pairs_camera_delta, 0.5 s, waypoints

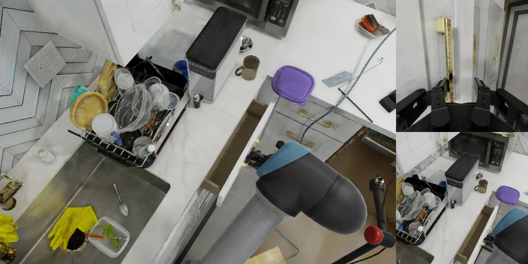R 242 130 1280, -56 4 83, 65 64 41, 44. Camera 1048, 0 -44 -90

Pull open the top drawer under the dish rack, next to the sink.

position x=+20 y=-2 z=-27 rotation rx=+0.1 ry=+0.1 rz=-0.1 grip=-1
